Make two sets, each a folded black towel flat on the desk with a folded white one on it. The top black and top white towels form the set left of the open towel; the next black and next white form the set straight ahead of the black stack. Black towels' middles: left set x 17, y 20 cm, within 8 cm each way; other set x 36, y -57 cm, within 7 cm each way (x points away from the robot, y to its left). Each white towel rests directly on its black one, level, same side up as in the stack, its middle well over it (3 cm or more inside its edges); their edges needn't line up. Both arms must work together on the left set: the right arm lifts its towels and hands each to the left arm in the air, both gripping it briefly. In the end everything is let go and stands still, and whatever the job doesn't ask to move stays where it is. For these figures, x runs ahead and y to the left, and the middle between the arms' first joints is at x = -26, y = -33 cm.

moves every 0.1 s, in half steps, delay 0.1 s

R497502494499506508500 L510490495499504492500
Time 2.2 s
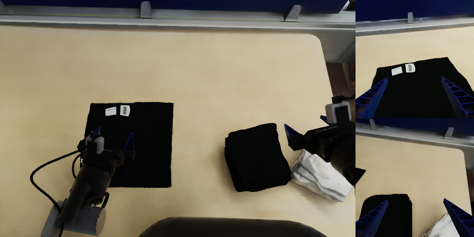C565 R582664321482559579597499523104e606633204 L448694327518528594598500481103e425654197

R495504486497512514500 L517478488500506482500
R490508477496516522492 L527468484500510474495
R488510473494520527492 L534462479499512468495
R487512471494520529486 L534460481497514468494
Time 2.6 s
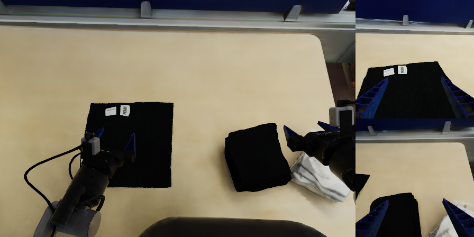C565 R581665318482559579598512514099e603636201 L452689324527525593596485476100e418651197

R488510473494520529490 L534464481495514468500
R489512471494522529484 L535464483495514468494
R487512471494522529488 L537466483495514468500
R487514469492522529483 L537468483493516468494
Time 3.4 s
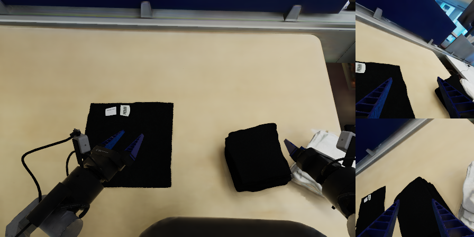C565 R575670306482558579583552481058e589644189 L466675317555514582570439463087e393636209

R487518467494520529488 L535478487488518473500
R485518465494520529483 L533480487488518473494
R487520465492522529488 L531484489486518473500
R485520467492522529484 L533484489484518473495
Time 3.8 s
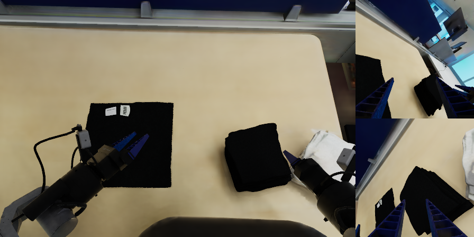C565 R572674299482558579566567466037e580645182 L473670314568509573550422463080e386627222

R485522465492522527489 L531484489484518477500
R485524463490522527487e476484460 L531486491484518477495
R483524463490520529491e486478457 L529488491482518477500
R483526463492518525495 L524492494484516481495
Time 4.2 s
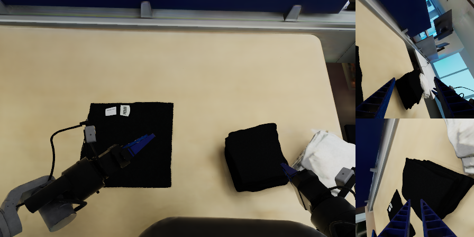C565 R569678292482559579544576453018e573644174 L479667312578504563529409469075e386622232

R485526467492518523500 L518494496491512487500
R488518475493514517500e499478470 L514496499493508493500
R490514481495510512500e518474472 L510496499494506495500
R490514481495506510500 L506496497495504494500
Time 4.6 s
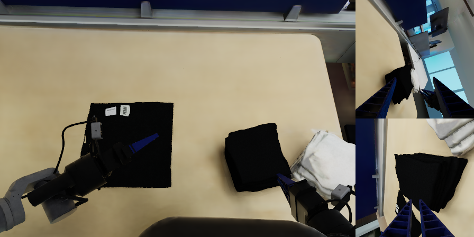C565 R567683286483560578526579445016e569641168 L483666311583501556518405475071e387621238

R493512485497506510500 L504498498
R495510488497506508500 L506500499498502498500
R495510488496506504500e517482486 L506498499498502496500
R495508490498504504500e523480486
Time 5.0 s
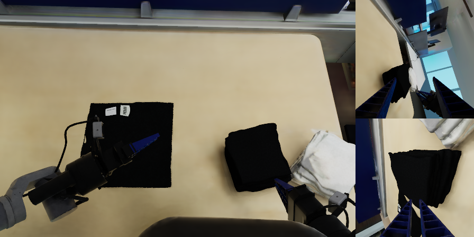C565 R566685284483561577519579442016e569639166 L484666311584500555516404477071e387621239

R491508489499502506500
R495510488497504506500
R497508492496504504500
R498504496e512490495
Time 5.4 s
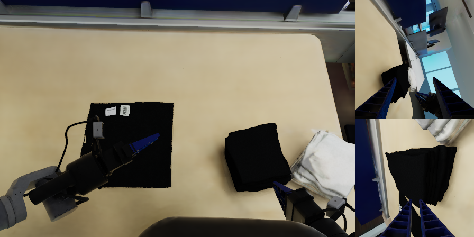C565 R565686282483561577515579440016e571636164 L484665311584500555515404477071e387621240

Re514490495
R498502496
hold
hold
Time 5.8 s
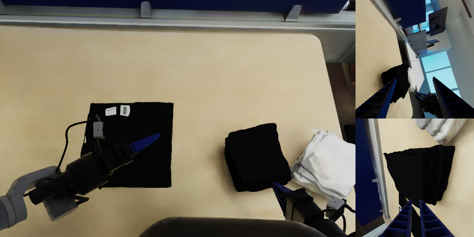C565 R565686282483562577514579440016e572636163 L484665310584500555515404477071e388621240

hold
hold
R498502504
R499504510
R499504512
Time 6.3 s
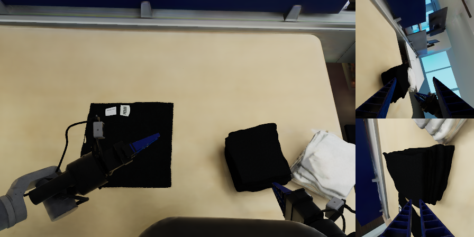C565 R564687282483562577514578440016e573636163 L484665310584500555515404477071e388621240

R499502508
R499504508e516498505
R499506512e519500508
R499506512
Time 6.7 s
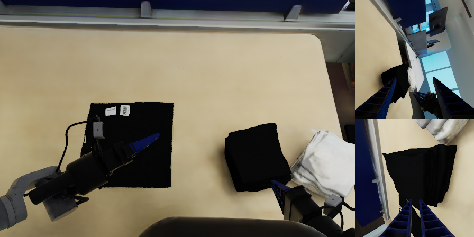C565 R564688284483562577513578439016e574637165 L484665310584500555515404477071e388621240

R501502508
R501504508
R499506510
R499508512
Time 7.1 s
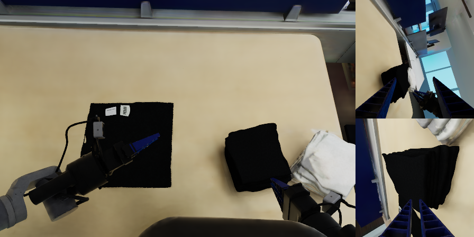C565 R564689285483562577514579440016e575638167 L484665310584500555515404477071e388621240

R499506508
R501506508
R499506510e511500507
R499508510e511502507
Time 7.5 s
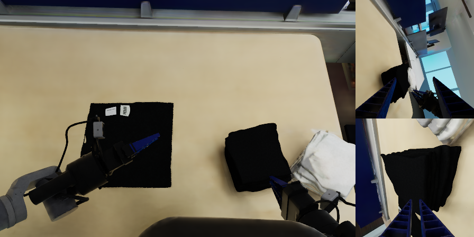C565 R564690287483562577513578439016e575639168 L484665310584500555515404477071e388621240

R499504506
R501506506
R501508508
R501510510
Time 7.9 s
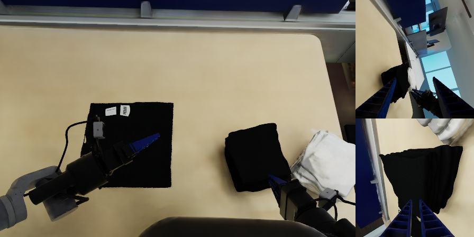C565 R564691288483562577513578439016e576639169 L484665310584500555515404477071e388621240

R499506508
R499506506
R501508506
R501510506
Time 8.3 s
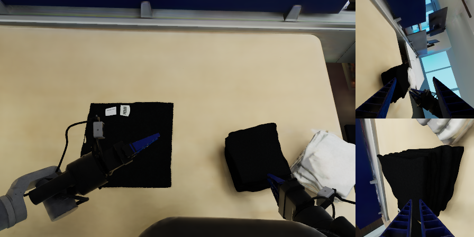C565 R564693289483562577514578439016e576640170 L484665310584500555515404477071e388621240

R500506504
R500508504
R498510504
R498508504
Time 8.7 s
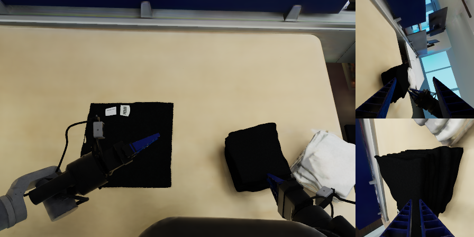C565 R564695290483562577514578439016e576641171 L484665310584500555515404477071e388621240

R500506504e510498501
R500506502e510496501
R500508500
R500508500
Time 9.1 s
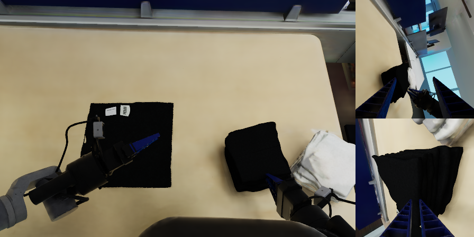C565 R564696290483562577513579440016e577641171 L484665310584500555515404477071e388621240

R502506502
R500506502
R500506502
R500508500
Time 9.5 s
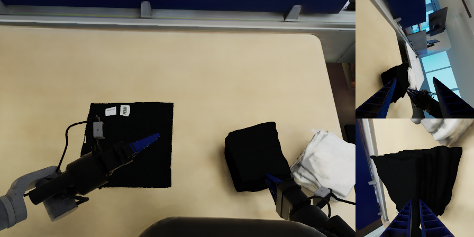C565 R564697290483562577513579440016e577641172 L484665310584500555515404477071e388621240

R500500500
R500500500
hold
hold
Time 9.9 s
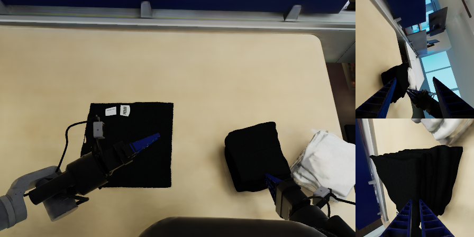C565 R563697290483562577514579440016e577641172 L484665310584500555515404477071e388621240

hold
R502504500
R502506500
R500504500500500500485
R500504500500500500485
R500504498500500500490
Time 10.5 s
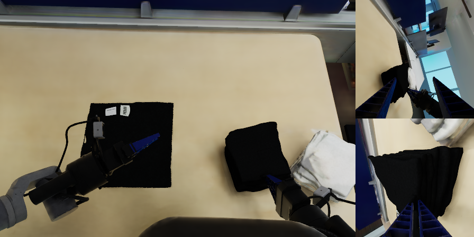C565 R564698290483561577513579440011e577641172 L484665310584500555515404477071e388621240

R500504498500500500490
R500504498500500500490
R500494498502500502490
R500484498506500501490
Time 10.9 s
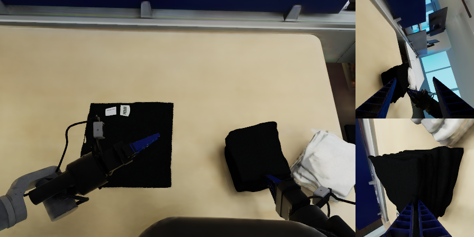C565 R564697290483561578513579441011e578640171 L484665310584500555515404477071e388621240

R500470498518500502490
R500458500531500505490
R502454496531500507490
R501450494529500508490
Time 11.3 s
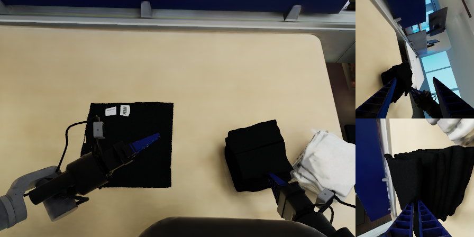C565 R564690291481547586510588454011e583635168 L484665310584500555515404477071e388621240

R499470494516500503490
R497500492
hold
R500496502
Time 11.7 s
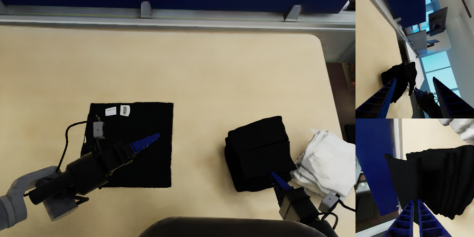C565 R564686290480538590509592463011e595626170 L484665310584500555515404477071e388621240

R500496502
R500496502
hold
hold
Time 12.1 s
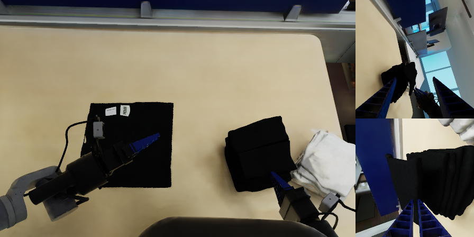C565 R564685290480538590509593463011e595626170 L484665310584500555515404477071e388621240

hold
hold
hold
hold
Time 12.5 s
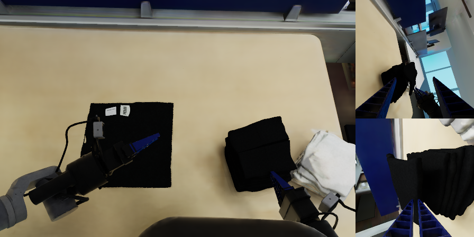C565 R564685290480538591509593463010e595626170 L484665310584500555515404477071e388621240

hold
hold
hold
hold
hold
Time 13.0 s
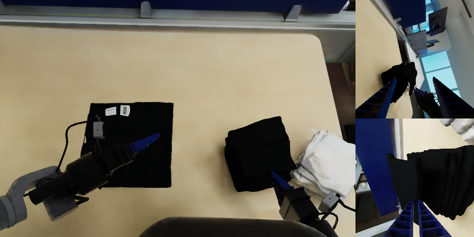C565 R564685290480538591509593463010e595626170 L484665310584500555515404477071e388621240

hold
hold
hold
hold
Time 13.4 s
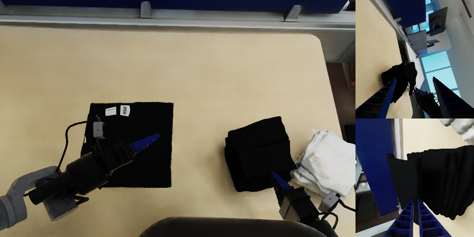C565 R564685290480538591509593463010e595626170 L484665310584500555515404477071e388621240

hold
hold
hold
hold
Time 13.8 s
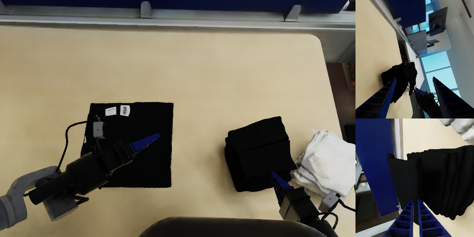C565 R564685290480538591509593463010e595626169 L484665310584500555515404477071e388621240

hold
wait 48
R487484509500496500491
R471468517500492500491
R462460525502492500491
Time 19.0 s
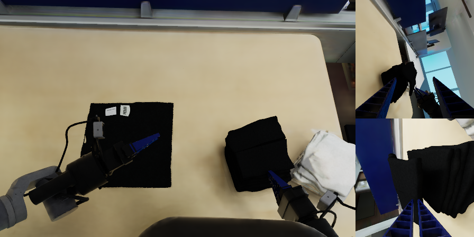C565 R561684291478538590510592463010e592629169 L484665310584500555515404477071e388621240

R454466530502490502491
R449470535502488502491
R445476533502488500491
R443478533502488500491
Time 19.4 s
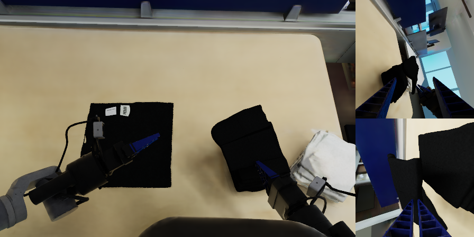C565 R551678297470538588512593464010e582637171 L484665310584500555515404477071e388621240

R438480531500488500491
R438482531500488502491
R436484532502488502491
R438488529502488500491
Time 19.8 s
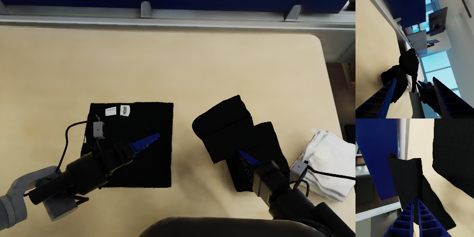C565 R538674303463538585516593466010e577645179 L484665310584500555515404477071e388621240

R436490530500488502491
R442492527500488502491
R452492522500490500491
R462496519500494500491
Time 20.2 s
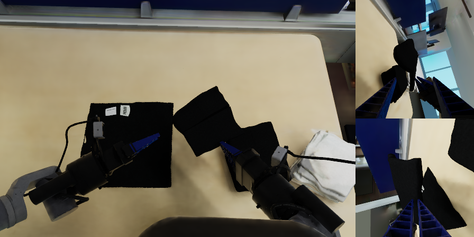C565 R526672308456537581518593467010e574650188 L484665310584500555515404477071e388621240

R467496515500494502491e509506529
R473498510e516502527
R481498510500496498491
R483498508
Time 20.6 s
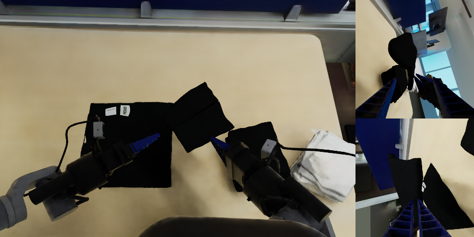C565 R520672311453537580519593468010e575652193 L484665310584500555515404477071e388621240

R487500507500496500491
R486500505
R491500507
R488500505e511500513
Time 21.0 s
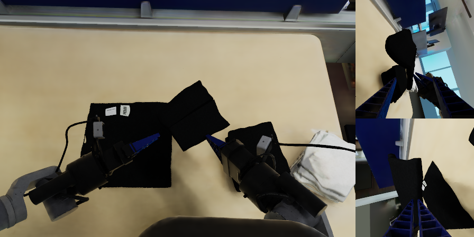C565 R517671312451537579520593469010e575653196 L484665310584500555515404477071e388621240

R488500505500498500491e515498517
R492502503
hold
hold
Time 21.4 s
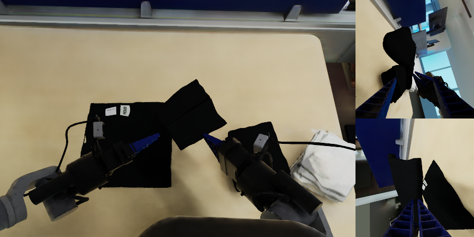C565 R516671313450537578520593469010e576653198 L484665310584500555515404477071e388621240

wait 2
L515502511
L530504520
L521502514
L517502515500500500490
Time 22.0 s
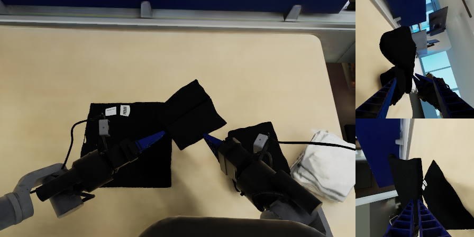C565 R515671313450537578520593469010e576653198 L488666312584500554515404477071e390623241

L522504518500500502490
L521502516500500500495
L515502513
L511502509
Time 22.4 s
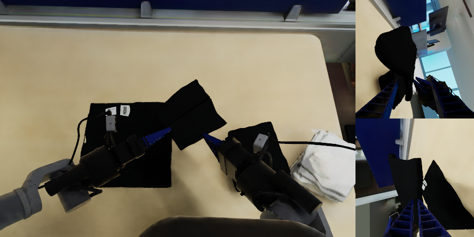C565 R515671313450537578520593469010e576653198 L492666315584500554515404477062e392625244

L511502509500500500488
L511502509500500502488
L511502509500500502493
L513500509
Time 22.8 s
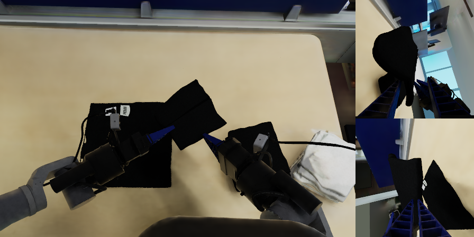C565 R515671313450537578520593469010e576653198 L494667317584500554515404477051e394627245

L509502507
L502502504500500500460
L498500502500500500460
L500500500500500500464
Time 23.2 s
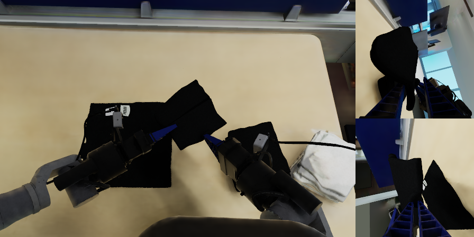C565 R515671313450537578520593469010e576653198 L496667318584500554515404477026e395627246

L500500500500500500483
L500500500500500500491
L500500500500500500491
L500500500500500500491
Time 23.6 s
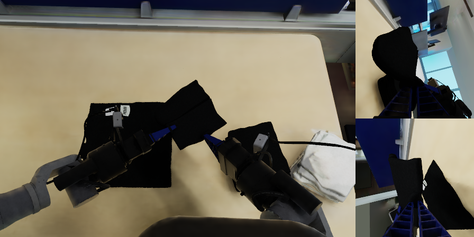C565 R515671313450537578520593469010e576653198 L496667318584500554515404477009e395627246

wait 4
R500500500500500500523
R500500500500500500523
R500500500500500500516
hold
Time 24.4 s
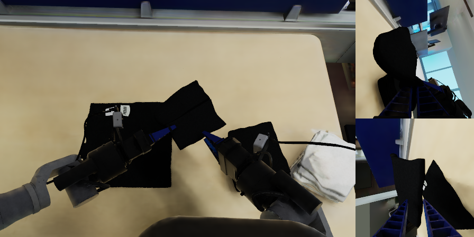C565 R515671313450537578520593469031e576653198 L496667318584500554515404477009e395627246

hold
hold
hold
R511500491
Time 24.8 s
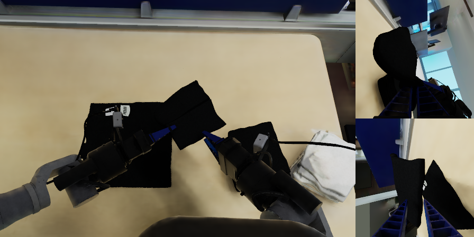C565 R515671313450537578520593469031e576652198 L496667318584500554515404477009e395627246

R525500484502502502500
R546502474504508504500 L484504499500496500491
R559504467502512502500 L466506499500490500491
R565508466500516500500 L446512499498486502491
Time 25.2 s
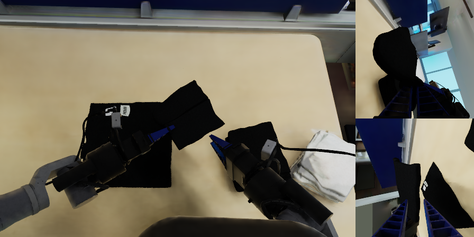C565 R522671309452534581518594471031e580649192 L493667318583500556516404477009e394627244

R566504470500518500500 L436514498498484502491
R566506470498520500500 L432514498498482502491
R566506470498522500500 L434514498498482500491
R566506470496524498494 L434512500498482500491
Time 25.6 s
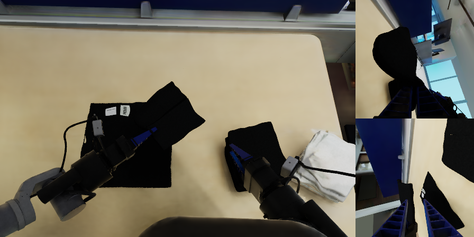C565 R535672303463534586514594469031e580644179 L480670318575502566520404480009e390627236

R568506472496524498494 L432514498498482502491
R568504474496524500490 L432514498498482502491
R570506472494526499493 L432514498498482500491
R568508474494526499493 L432514498498482500491
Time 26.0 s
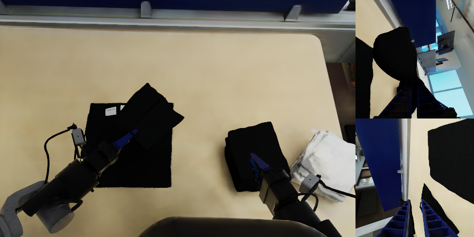C565 R549673298479537590509593464022e573640169 L466673318566503575523404484009e386626228

R568512474494526501495 L430516500496482502491
R568516476494528501500 L430514500496482502491
R568516476492528499500 L430514498498482502491
R568518476492528501500e463492485 L430516498498480502491
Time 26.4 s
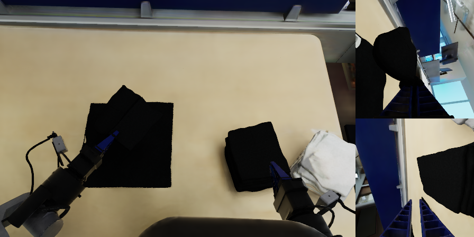C565 R563675293497541591502591459016e563638163 L452676318556506583526404489009e384624222

R568518476492528501500e471494490 L430516498498480502491
R566524476490528501500 L432514498498482500491
R566524476490530501500 L432516498498482500491
R539514485494518501500e488500499 L458510500498490500491e499498488
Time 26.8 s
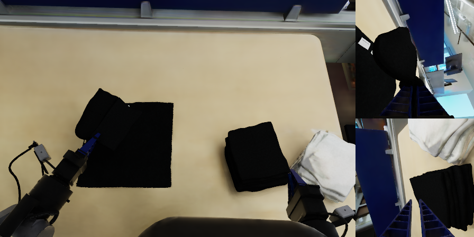C565 R576679289515547587492588454016e555638162 L438679317544507590527404494009e384624217

R512504495e523492492 L488504499e500498496
R525512490496512500500 L470504501498492502491
R527512490496512502500e494502503 L470506499498492502491e499498492
R512506495e516498497 L488504497e500500496
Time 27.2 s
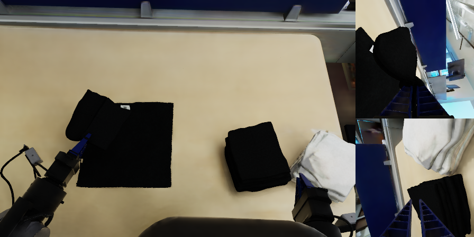C565 R582681287523549584487587453016e553638162 L432680317539509592528404497009e383623215

R529512491496512500500 L468506501500492500491
R525512492496512500500e496504504 L470508501500492500491e499500494
R512504497e516498499 L486506499e500500498
R525512492496512502500 L470506499498492500491
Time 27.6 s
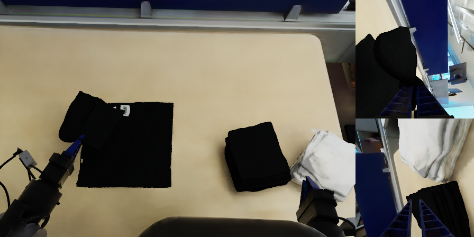C565 R586683285528551581484586452016e554638162 L427681317535509593529404498009e383623213

R525512492496512502500e499506506 L470504501498492500491e499498492
R512506497e516498499 L488504497e500500496
R527512492494512501500 L470506499498492500491
R525512492496512502500e503506508 L472508498498492500491e499500494
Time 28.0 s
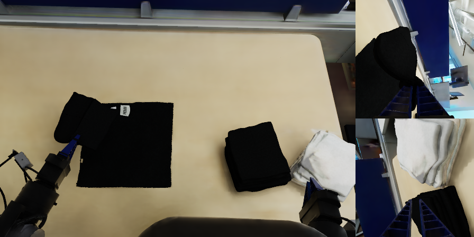C565 R591685284533553578480585451016e555639163 L423682317531510594528404501009e383623212

R537516491496518502500 L458510500498488502491
R553528483490526503500 L440512499498484500491
R553528483491528507500e506518522 L429516496498482500491
R547522488494522505500e525512516 L430516498496480500491
